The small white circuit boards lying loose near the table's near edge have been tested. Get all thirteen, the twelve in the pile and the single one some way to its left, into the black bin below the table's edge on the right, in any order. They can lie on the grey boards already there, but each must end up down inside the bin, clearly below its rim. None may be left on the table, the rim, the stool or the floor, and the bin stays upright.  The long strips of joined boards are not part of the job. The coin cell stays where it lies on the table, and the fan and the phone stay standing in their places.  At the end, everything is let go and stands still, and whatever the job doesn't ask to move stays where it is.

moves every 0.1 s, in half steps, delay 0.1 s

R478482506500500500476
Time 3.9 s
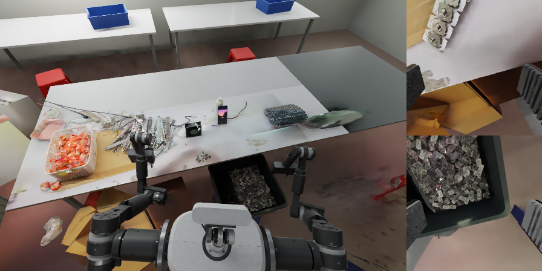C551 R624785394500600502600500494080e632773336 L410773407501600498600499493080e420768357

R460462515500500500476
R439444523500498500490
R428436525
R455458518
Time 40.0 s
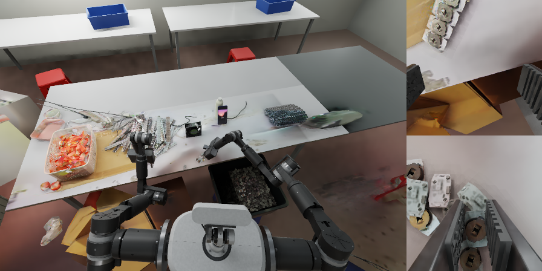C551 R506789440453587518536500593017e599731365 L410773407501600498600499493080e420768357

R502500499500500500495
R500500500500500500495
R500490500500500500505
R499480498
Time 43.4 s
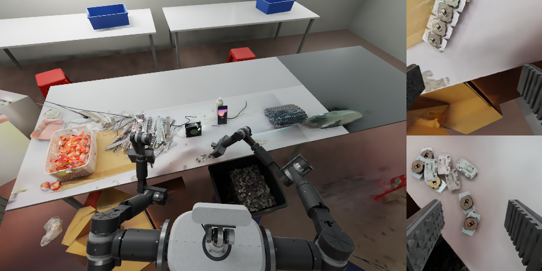C551 R520778436457587524549501587050e616732365 L410773407501600498600499493080e420768357

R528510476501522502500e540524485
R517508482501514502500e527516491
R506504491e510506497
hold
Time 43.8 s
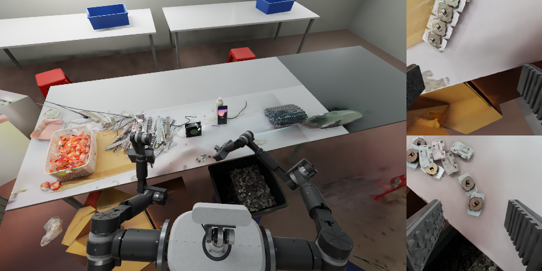C551 R524779432459586529558501581050e622735363 L410773407501600498600499493080e420768357

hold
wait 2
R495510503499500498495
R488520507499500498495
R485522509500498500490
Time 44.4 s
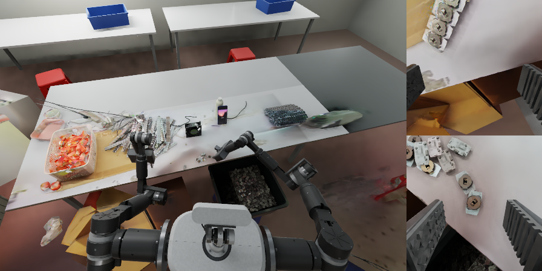C551 R523781433459587529559500581047e621736363 L410773407501600498600499493080e420768357

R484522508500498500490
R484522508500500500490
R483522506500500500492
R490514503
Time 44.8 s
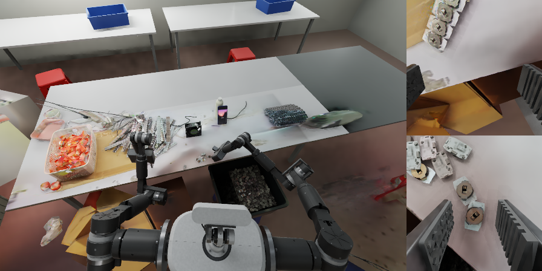C551 R520786435459587529558500581033e618737363 L410773407501600498600499493080e420768357

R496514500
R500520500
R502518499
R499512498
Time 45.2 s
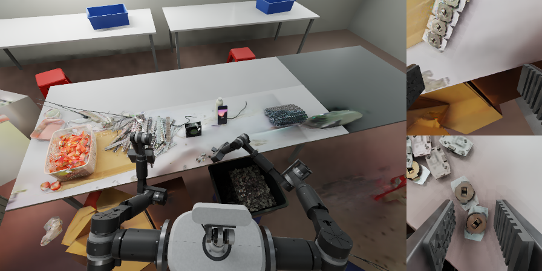C551 R520789435459587529558500581032e617738363 L410773407501600498600499493080e420768357

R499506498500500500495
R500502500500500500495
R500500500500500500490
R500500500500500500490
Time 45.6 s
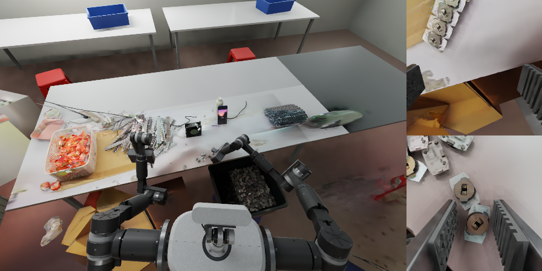C551 R519790435459587529558500581023e617739362 L410773407501600498600499493080e420768357

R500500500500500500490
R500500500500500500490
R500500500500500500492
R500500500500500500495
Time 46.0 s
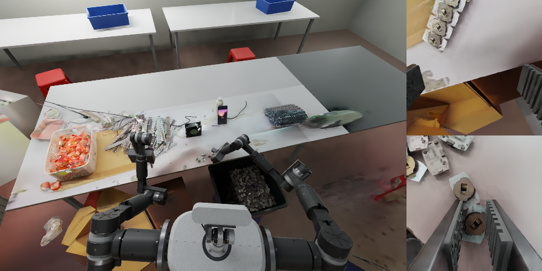C551 R520790435459587529558500581017e617739362 L410773407501600498600499493080e420768357

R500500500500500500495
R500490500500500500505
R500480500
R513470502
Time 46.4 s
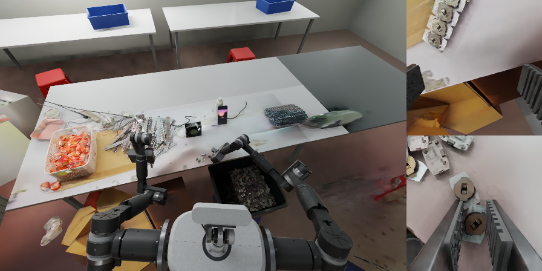C551 R519789435459587529558500581017e618738363 L410773407501600498600499493080e420768357

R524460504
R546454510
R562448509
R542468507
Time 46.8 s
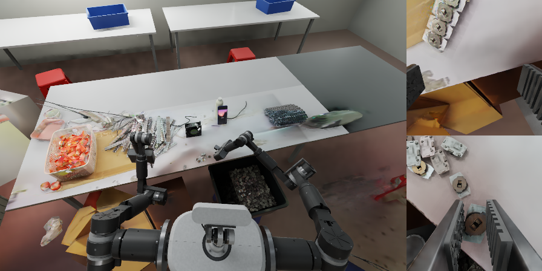C551 R527780435459587528558501582017e622735363 L410773407501600498600499493080e420768357

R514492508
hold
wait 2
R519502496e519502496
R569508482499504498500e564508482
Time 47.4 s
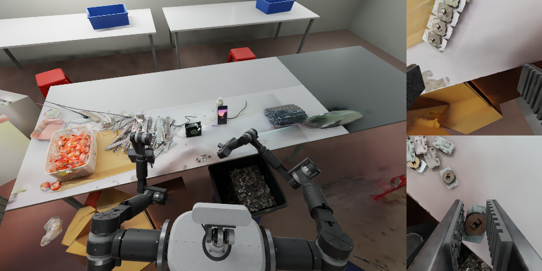C551 R530778436459586529558500582017e630734362 L410773407501600498600499493080e420768357

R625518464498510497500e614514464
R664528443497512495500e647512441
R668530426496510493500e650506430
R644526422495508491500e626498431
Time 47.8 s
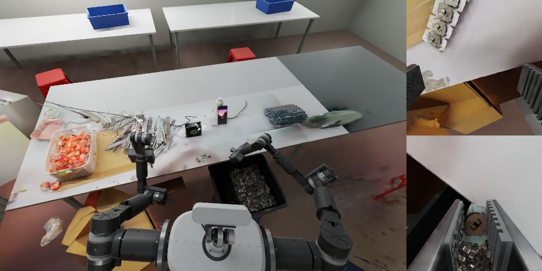C551 R558781424463588530563500578018e650736354 L410773407501600498600499493080e420768357

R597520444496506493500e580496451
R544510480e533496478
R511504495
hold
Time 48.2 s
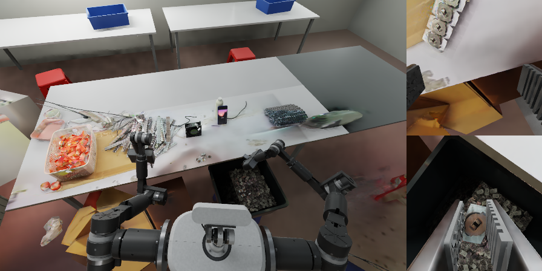C551 R571784417467590529565500576018e663737346 L410773407501600498600499493080e420768357

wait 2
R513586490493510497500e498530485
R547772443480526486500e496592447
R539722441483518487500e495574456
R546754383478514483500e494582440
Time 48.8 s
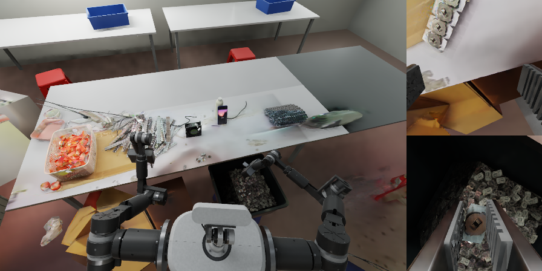C551 R577819409476594524573502568017e663747339 L410773407501600498600499493080e420768357

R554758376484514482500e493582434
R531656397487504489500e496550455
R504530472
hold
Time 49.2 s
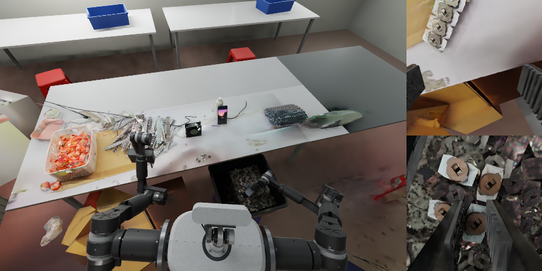C551 R583851394485597519577500563017e662757331 L410773407501600498600499493080e420768357

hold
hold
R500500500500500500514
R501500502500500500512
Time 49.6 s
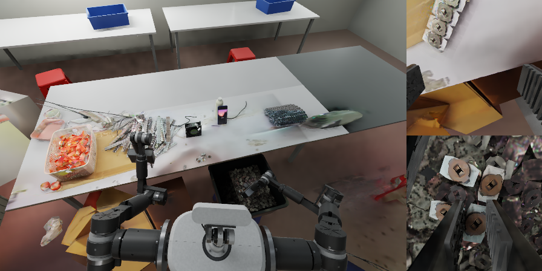C551 R583851394485597519577500563025e662757331 L410773407501600498600499493080e420768357

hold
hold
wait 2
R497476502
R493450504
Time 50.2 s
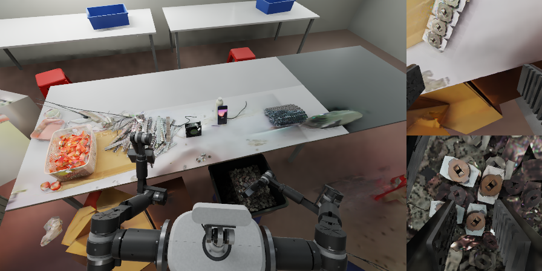C551 R583849394484597519577500563030e662756332 L410773407501600498600499493080e420768357

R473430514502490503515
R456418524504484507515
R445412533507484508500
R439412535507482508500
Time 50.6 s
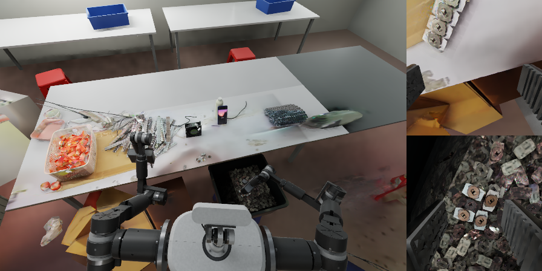C551 R576833398479596519572502570045e662751337 L410773407501600498600499493080e420768357

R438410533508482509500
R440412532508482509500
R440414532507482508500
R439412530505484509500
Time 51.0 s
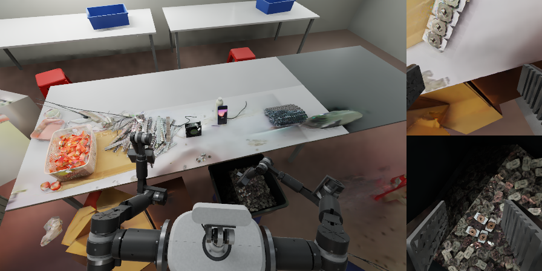C551 R563815404471594520561502579045e657746344 L410773407501600498600499493080e420768357

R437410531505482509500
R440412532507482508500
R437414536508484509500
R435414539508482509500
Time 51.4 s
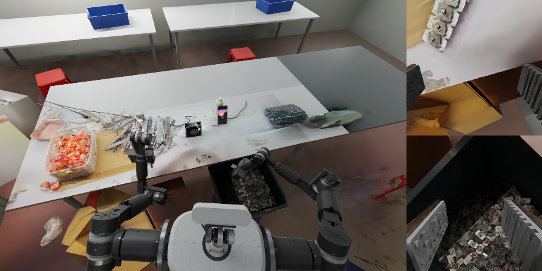C551 R550797410462591519550502587045e650740352 L410773407501600498600499493080e420768357

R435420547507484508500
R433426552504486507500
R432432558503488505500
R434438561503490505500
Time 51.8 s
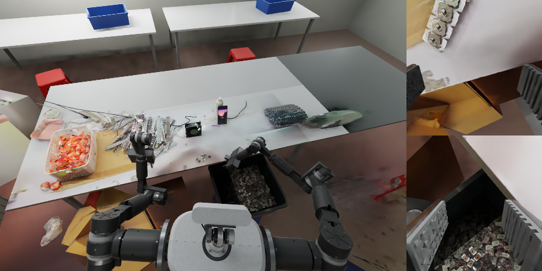C551 R537782421456588518540501592045e639734359 L410773407501600498600499493080e420768357

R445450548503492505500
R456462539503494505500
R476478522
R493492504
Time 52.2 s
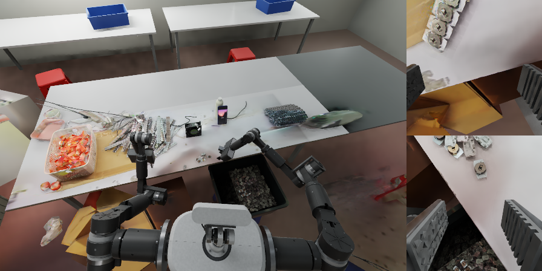C551 R528775429453586517535501593045e629730364 L410773407501600498600499493080e420768357

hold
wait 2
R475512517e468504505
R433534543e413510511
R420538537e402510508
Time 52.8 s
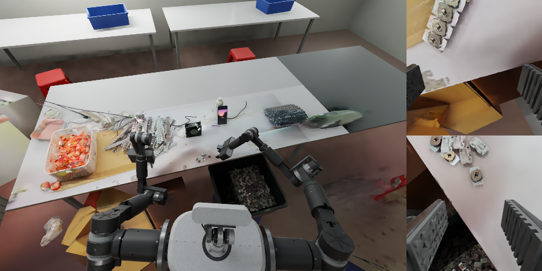C551 R523777434453587518536500593045e623730365 L410773407501600498600499493080e420768357

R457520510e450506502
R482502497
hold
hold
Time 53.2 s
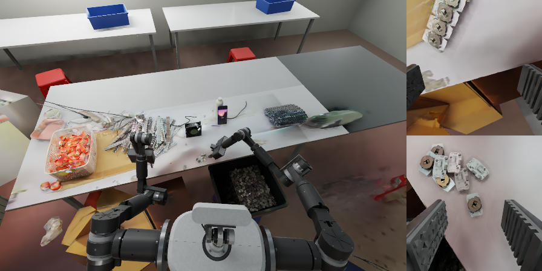C551 R517780435453586517535501593045e614731366 L410773407501600498600499493080e420768357

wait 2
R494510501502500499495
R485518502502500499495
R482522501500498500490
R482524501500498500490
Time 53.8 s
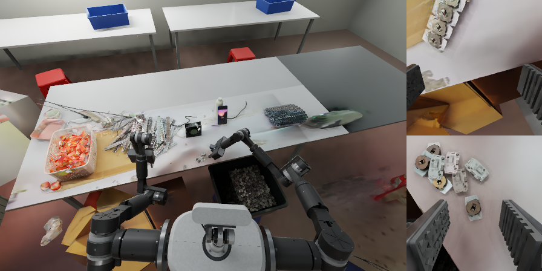C551 R515782436453586518535500594036e612732366 L410773407501600498600499493080e420768357

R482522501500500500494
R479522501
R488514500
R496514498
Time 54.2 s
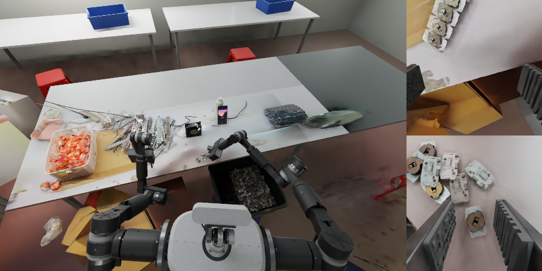C551 R512786436453586518535500594031e609733365 L410773407501600498600499493080e420768357

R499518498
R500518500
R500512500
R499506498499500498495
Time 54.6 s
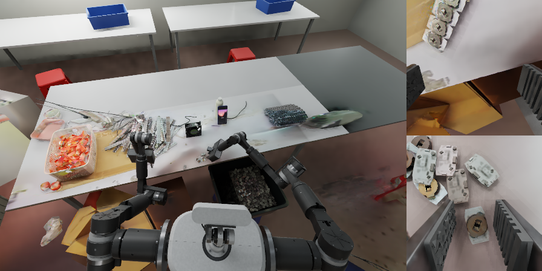C551 R512789437453586518535500594031e608734365 L410773407501600498600499493080e420768357

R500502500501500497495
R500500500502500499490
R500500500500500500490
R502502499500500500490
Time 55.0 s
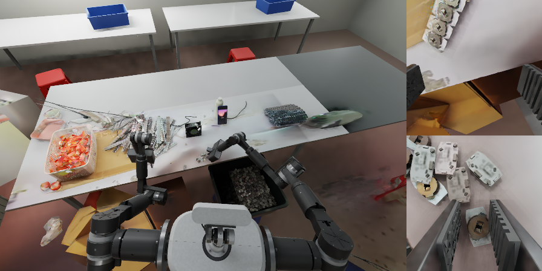C551 R511790436453587518535500594020e608734365 L410773407501600498600499493080e420768357

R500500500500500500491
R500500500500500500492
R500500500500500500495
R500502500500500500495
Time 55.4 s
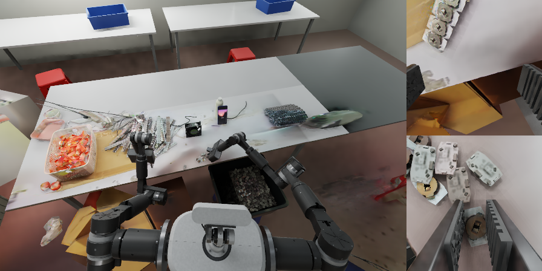C551 R511790436453587518535500594017e608734365 L410773407501600498600499493080e420768357

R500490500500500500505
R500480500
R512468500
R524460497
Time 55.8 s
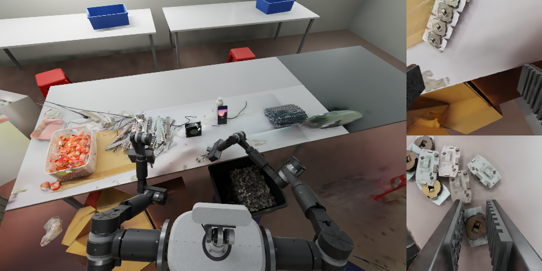C551 R512787436454587517534500594017e610733365 L410773407501600498600499493080e420768357

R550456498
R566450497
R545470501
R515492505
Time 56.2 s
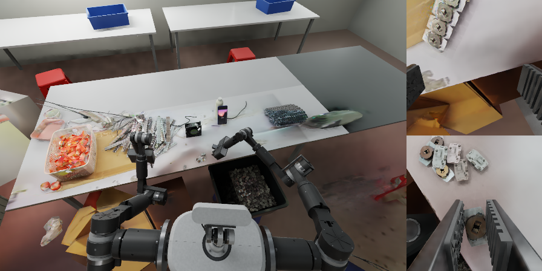C551 R522778435454587518535499594017e617731366 L410773407501600498600499493080e420768357

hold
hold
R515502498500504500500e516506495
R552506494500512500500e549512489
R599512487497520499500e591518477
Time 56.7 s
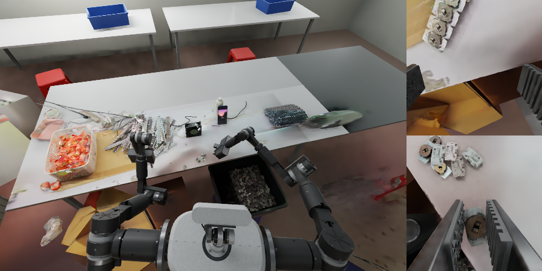C551 R526777435454586520539500592017e625731364 L410773407501600498600499493080e420768357

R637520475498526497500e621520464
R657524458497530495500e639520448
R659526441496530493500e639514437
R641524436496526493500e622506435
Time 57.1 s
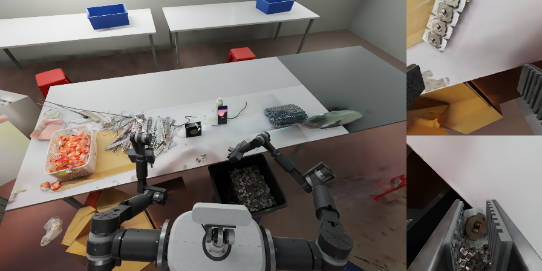C551 R554781426461588526557501582017e647735356 L410773407501600498600499493080e420768357

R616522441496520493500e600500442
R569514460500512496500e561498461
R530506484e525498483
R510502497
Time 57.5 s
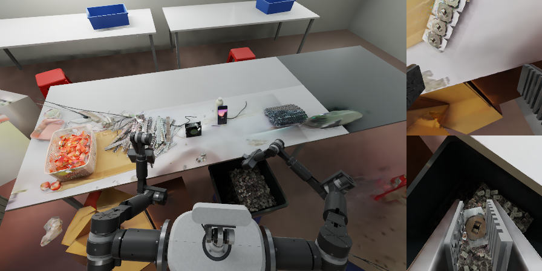C551 R570784417466590529565500576017e663735347 L410773407501600498600499493080e420768357

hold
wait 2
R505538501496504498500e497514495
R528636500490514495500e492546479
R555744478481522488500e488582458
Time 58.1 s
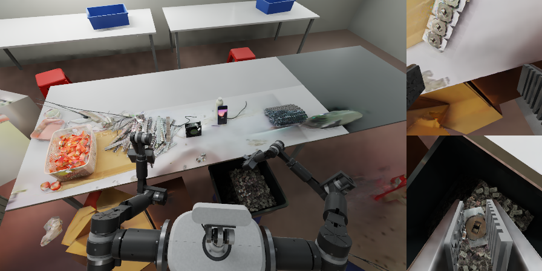C551 R573795419469591529569500573017e662740344 L410773407501600498600499493080e420768357

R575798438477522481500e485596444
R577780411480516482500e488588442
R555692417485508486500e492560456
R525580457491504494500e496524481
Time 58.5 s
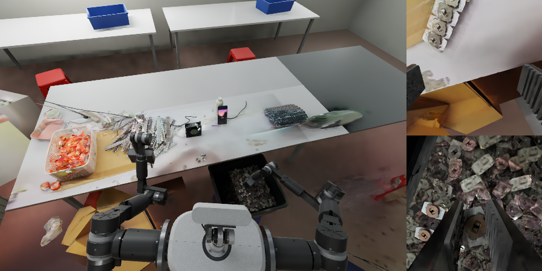C551 R588849405484597519577500564017e660754336 L410773407501600498600499493080e420768357

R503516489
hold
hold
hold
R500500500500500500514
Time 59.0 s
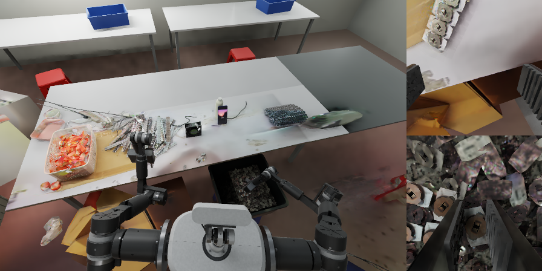C551 R588851404484597518578500563017e660756334 L410773407501600498600499493080e420768357

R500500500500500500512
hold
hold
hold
